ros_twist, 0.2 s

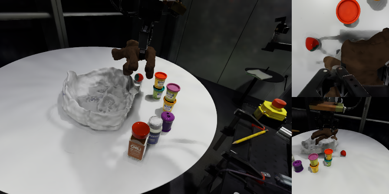R 589 71 187, 1 1 -100, -51 86 1, 46. Camera 278 477 366, 45 -68 -58, -77 -63 14

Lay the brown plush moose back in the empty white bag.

twist: {linear: {x: 0.031, y: 0.100, z: -0.032}, angular: {x: 0.00, y: 0.01, z: -0.06}}
gripper: {position: 0.006}
